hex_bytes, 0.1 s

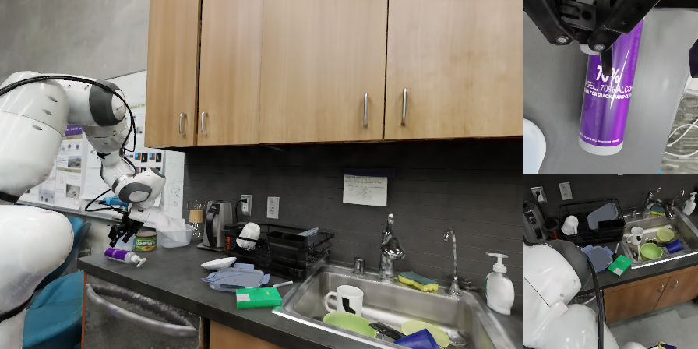R -567 290 1026, -51 84 18, -29 2 -96, 59. Camera 504, 0 0 100, 100 -4 0

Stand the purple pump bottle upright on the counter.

81A7DB7E481580F812331
